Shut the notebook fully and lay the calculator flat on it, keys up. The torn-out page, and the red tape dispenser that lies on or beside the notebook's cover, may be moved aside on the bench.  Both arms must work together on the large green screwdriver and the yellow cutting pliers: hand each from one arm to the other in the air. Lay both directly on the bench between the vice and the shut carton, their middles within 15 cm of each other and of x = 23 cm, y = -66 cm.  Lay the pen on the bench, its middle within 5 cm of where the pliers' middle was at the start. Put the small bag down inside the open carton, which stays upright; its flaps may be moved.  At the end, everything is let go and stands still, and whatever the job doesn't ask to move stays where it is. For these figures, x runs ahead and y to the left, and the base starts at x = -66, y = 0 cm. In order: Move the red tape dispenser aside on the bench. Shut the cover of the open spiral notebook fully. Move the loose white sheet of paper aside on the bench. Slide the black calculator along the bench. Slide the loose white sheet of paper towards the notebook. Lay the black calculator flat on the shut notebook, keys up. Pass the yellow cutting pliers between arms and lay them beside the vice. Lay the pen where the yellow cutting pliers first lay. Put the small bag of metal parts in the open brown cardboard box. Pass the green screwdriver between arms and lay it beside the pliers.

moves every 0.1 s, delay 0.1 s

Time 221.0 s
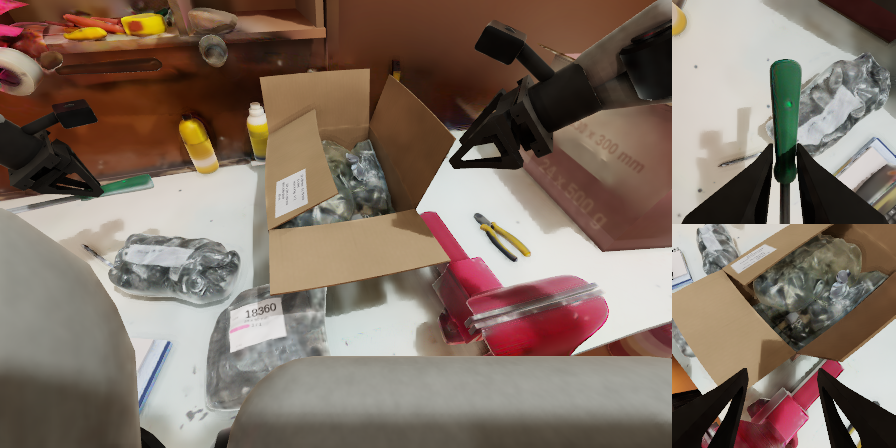C546 R538551335440574531547501588061e608499246 L396575345530591529565503424021e414505249

R476498505501495500500 L524497506499509498490
R471499508501494501500 L529497506499512498490
R463498508502492501500 L535496508499514498490
R477499508502495501500 L526496507500510498490
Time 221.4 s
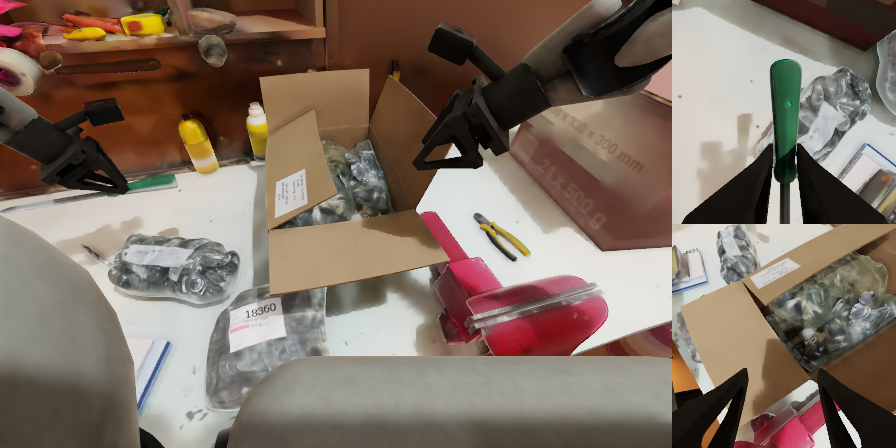C546 R525552335437574524538502593061e607500256 L406575347536590524554500416021e414506251

R477499510501495501500 L524496507500510498490
R472499514501494501500 L529497507499512498490
R463500514502492502500 L533497507499513498490e497506510
R476501509502495501500 L527499506499510498490e496506508
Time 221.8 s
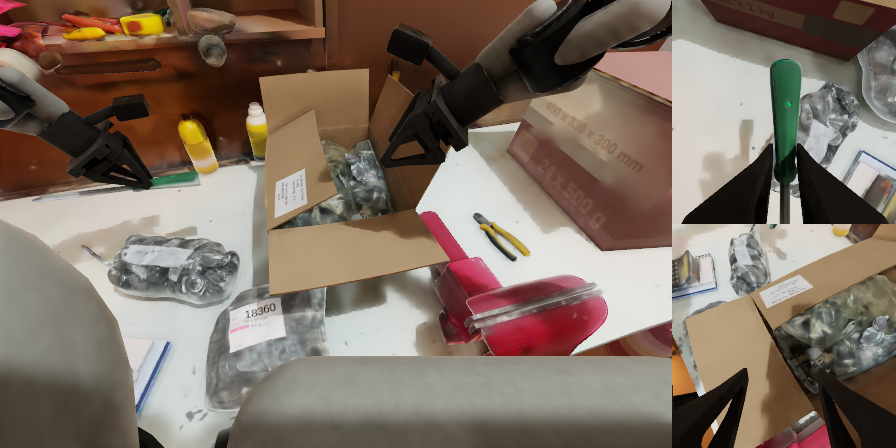C546 R514552337433572518529503596061e604501267 L416574350542589518543499410021e414507254

R479501515503496501500 L523503502499509497490
R475501521504495502500 L523505501499509497490
R466503521503492504500 L532502504500512496490
R475502512502494503500 L527499504500510497490
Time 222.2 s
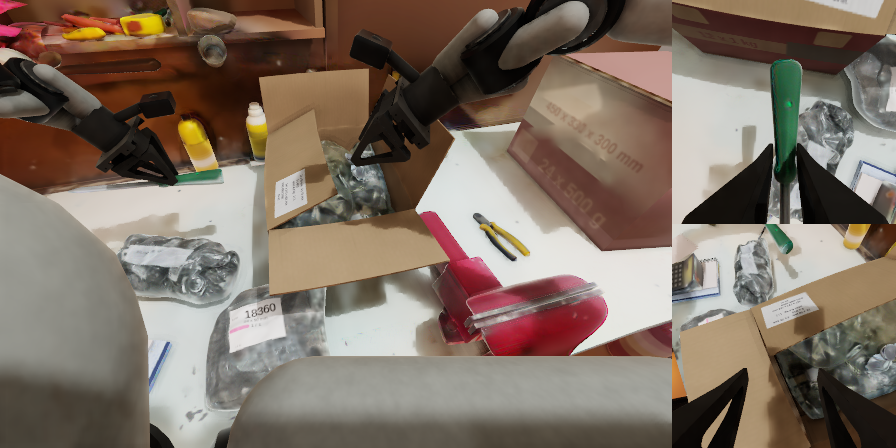C546 R504555342431571513521502598061e600505277 L426574352547587513531498405021e414509257

R478501515502495503500 L528498505501510496490
R475502521503494503500 L530498506501511495490
R470504524503493503500 L533498506501511495490
R477503514502494502500e486516523 L527499505501509496490
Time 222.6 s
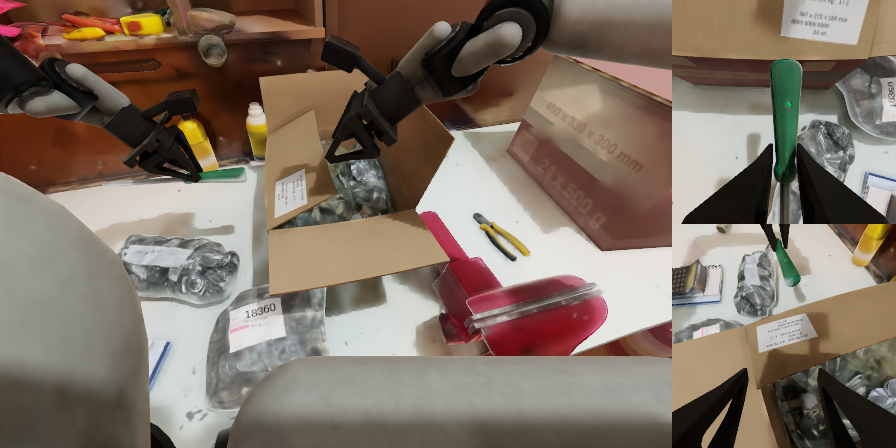C546 R494557348428569508513502599061e595509287 L437574354553584508519498402021e414510260

R481500513502495503500e489515518 L521498503501507496490
R485501515501496502500 L519497503501507496490
R487504515501497502500 L519498503501507497490
R487500512502497502500 L517498503500506497490
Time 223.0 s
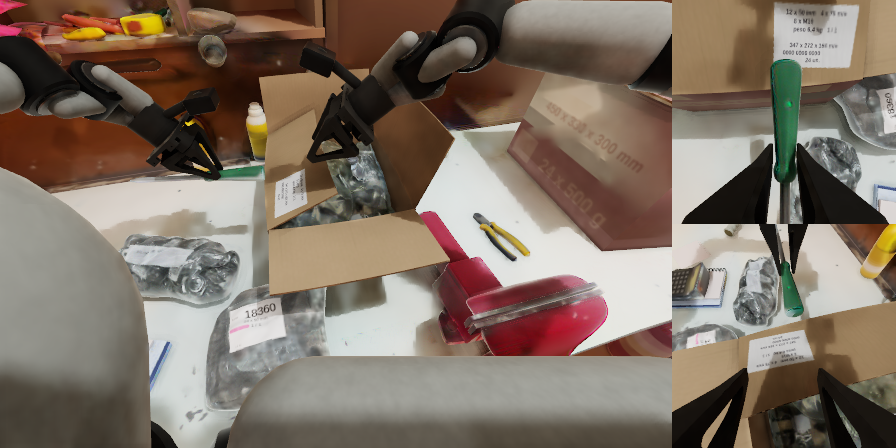C546 R487559352426567503506502600061e589515294 L445574356557582505510499400021e414512264

R490498511502498502500 L513498502500505498490
R492497511502499502500 L511497502500504498490
R493497509502499501500 L509498502500503498490
R494498509502498501500 L509498501500504498490
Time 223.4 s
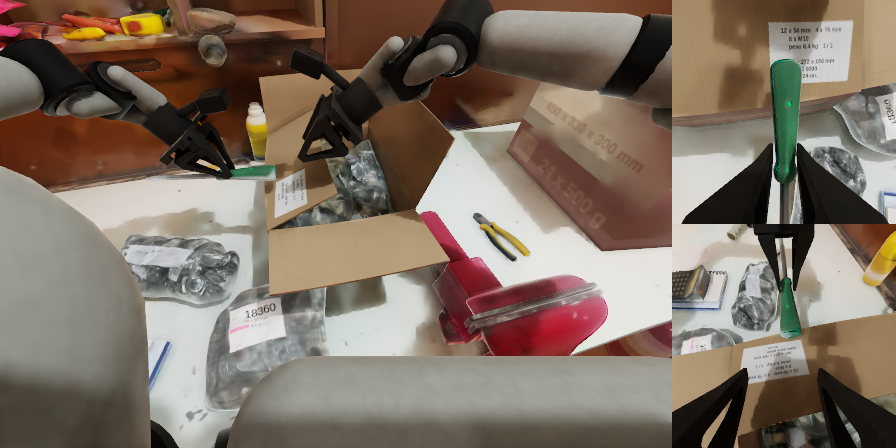C546 R483560354425566501503502600061e586517297 L449574356559580503505500400021e415513266

R494497509502498502500 L509498501500504499490
R494498510 L509497502500503499490
R496498508 L506497502
R498496506 L503498501
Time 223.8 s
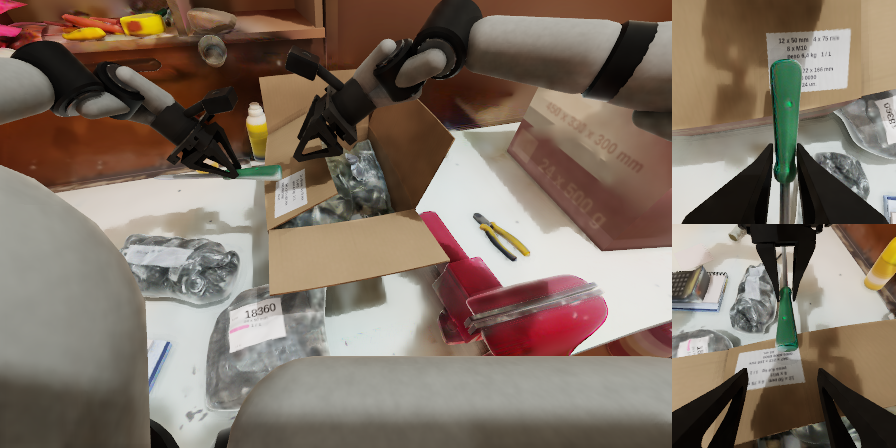C546 R481561356424565499500501600061e584518299 L452574357561579501502500400021e415514267

R500495505 L502498500
R501495506 L501498500
R501495506 L501498500
R501495506
R500497504
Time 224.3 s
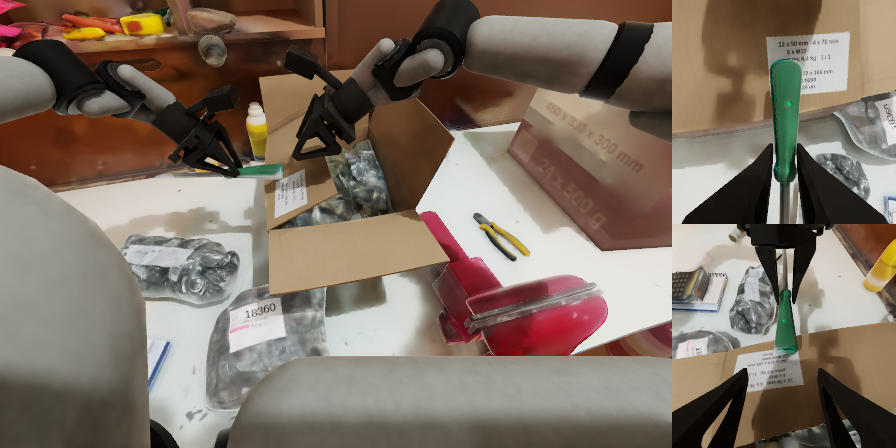C546 R481561356424565500500501600061e584518299 L452574357561579501501500400021e415514267

R500499502
hold
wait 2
R492509500501500502500
R484519499500500504500
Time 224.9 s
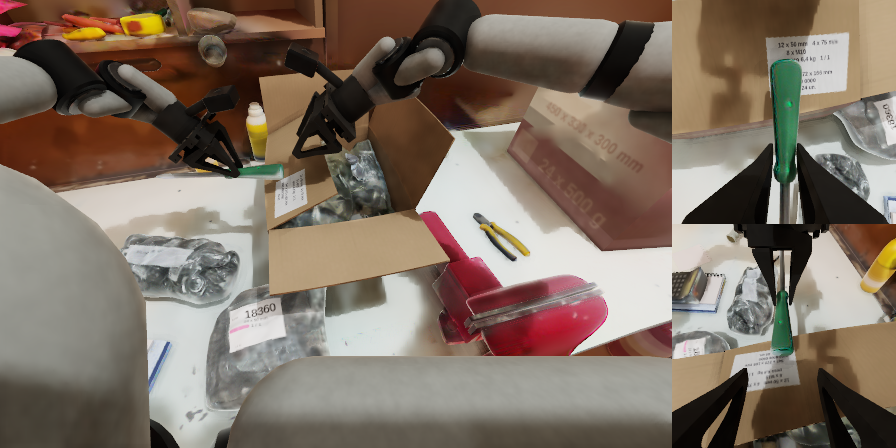C546 R480561357423564501500499600061e584519300 L453574357561579500501500400021e415514268

R481525498499500504500
R484525497499500503500
R488518498
R490514499500501501500
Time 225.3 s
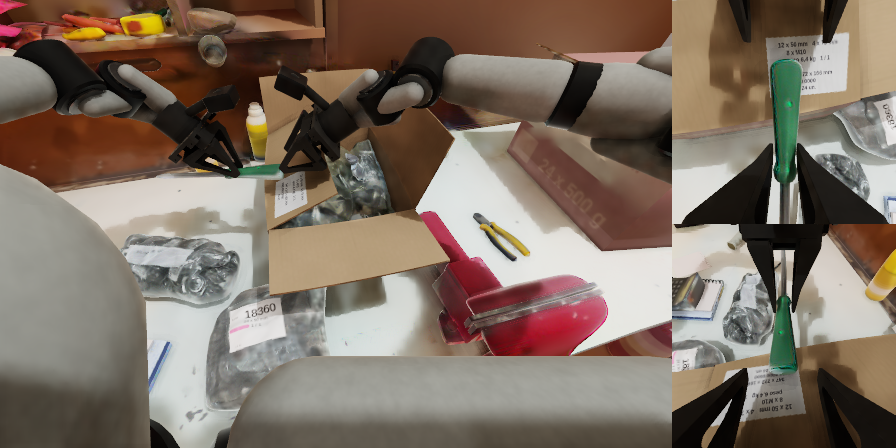C546 R474568357420560500500500600061e581525302 L453574357561579500501500400021e415514268

R491511500
R493511499500500501500
R495509499
R496508500
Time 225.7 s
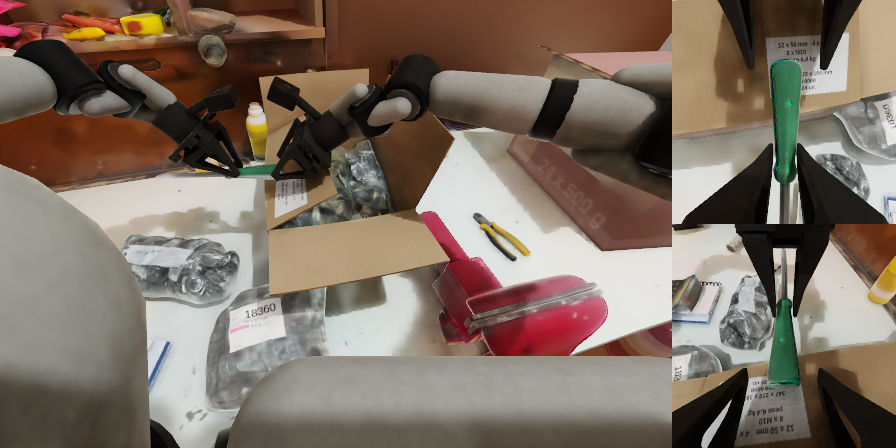C546 R470571356418558500500499600061e579528304 L453574357561579500501500400021e415514268

R496508500
R495507499
R495508499
R497506499
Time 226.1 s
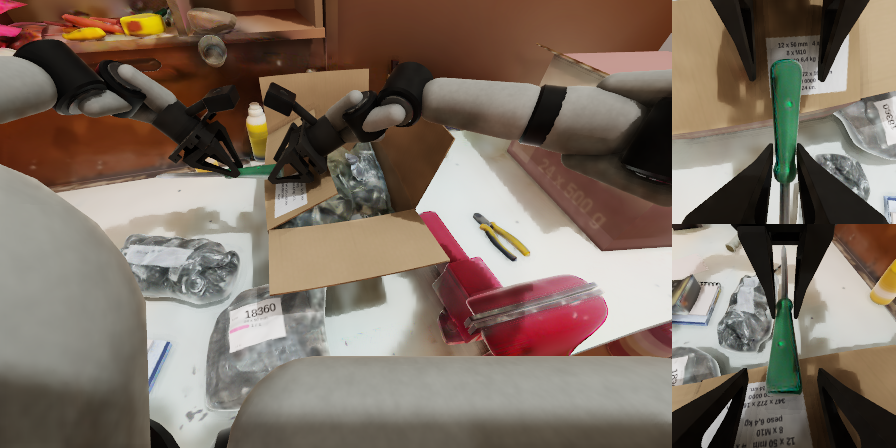C546 R468573357418558500500499600061e578530305 L453574357561579500501500400021e415514268

R499504499500501499460
R501503500500501499460
R501503499500500499460
R500503499500500499470
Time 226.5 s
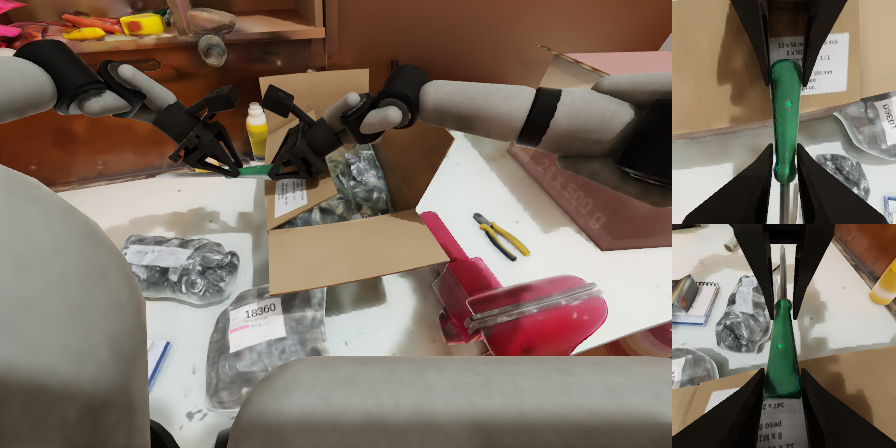C546 R468574357418558501500499600031e577530305 L453574357561579500501500400021e415514268

R500503499500500499470
R501503499500500499470
R501502499
hold
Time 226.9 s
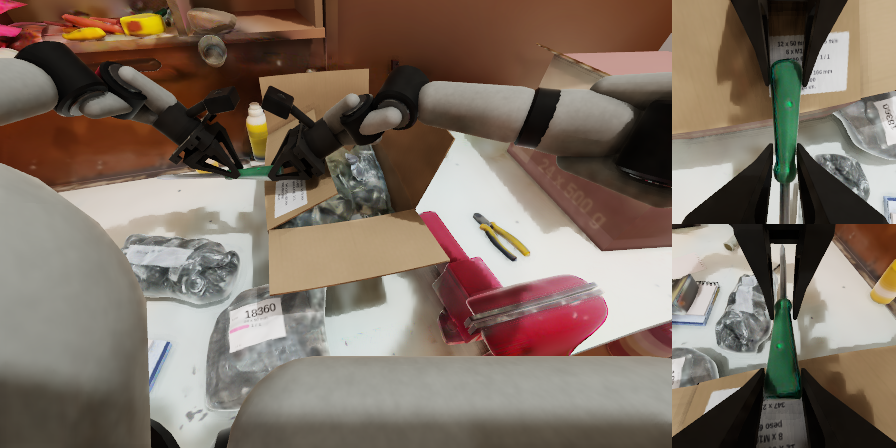C546 R467574357419558500500499600031e577530305 L453574357561579500501499400021e415514268

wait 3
L500499500501501500526
L500499500501501500526
L500499500500500500522
R499495502 L499500500499499500505
R499494502
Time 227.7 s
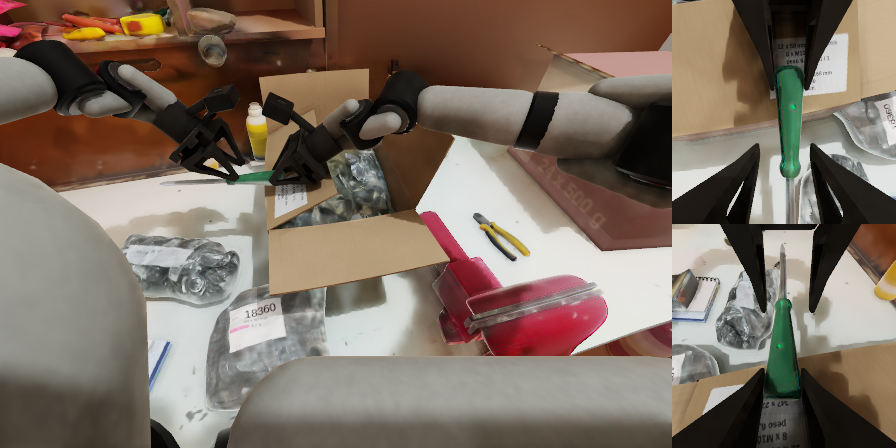C546 R468576356419559500500500600031e577531305 L453574357561579500500500400045e415514268

R499494502
R499496501
L492487500
L485475500
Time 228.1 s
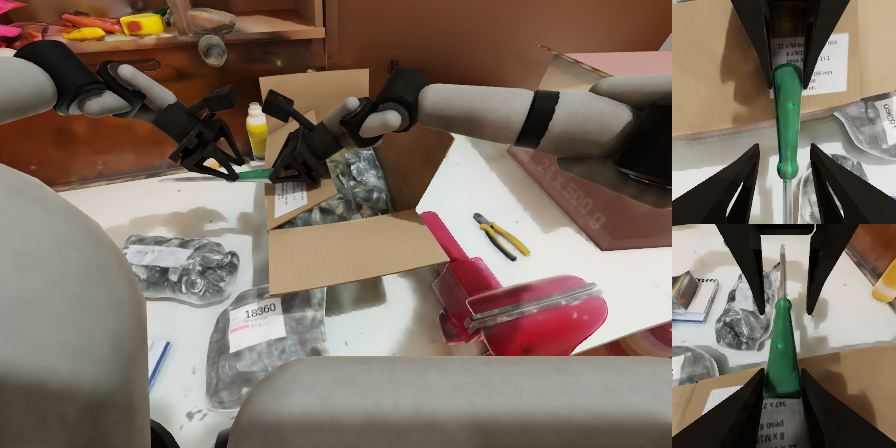C546 R468575356419559500500499600031e577531305 L452573357561579500500499400045e415514267

L486473502
R500488501 L483470499
R500477500 L478468495
R499468500 L471466490
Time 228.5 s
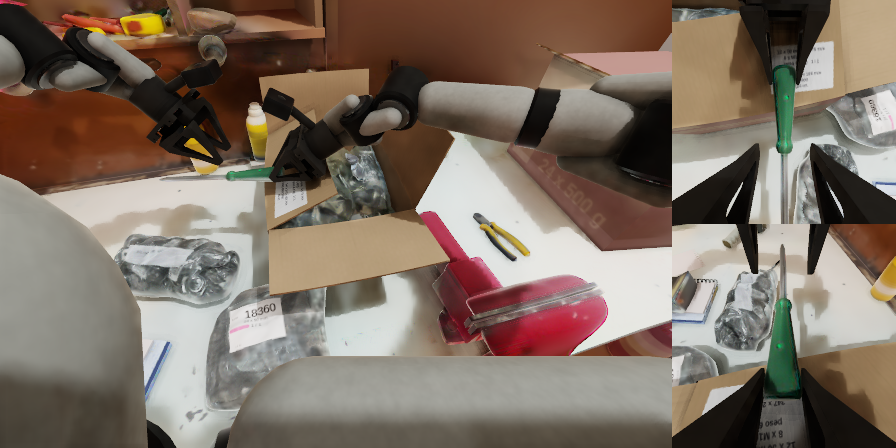C546 R468574357419559501501499600031e577530305 L447564356561579498499499400045e415512266

R499467498 L470465487
R499481495 L477476487
R499493495 L484485491
R499500495 L491490494
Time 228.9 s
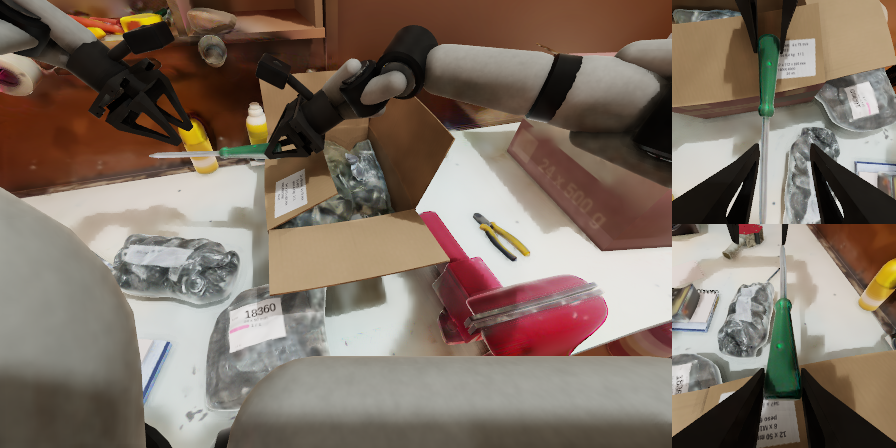C546 R468563358419559503502498600031e577525304 L436553352561579500501499400045e415508261

R500501496 L493491496
R499501495 L494492496
R500501496 L493492496
R500501497 L493492496
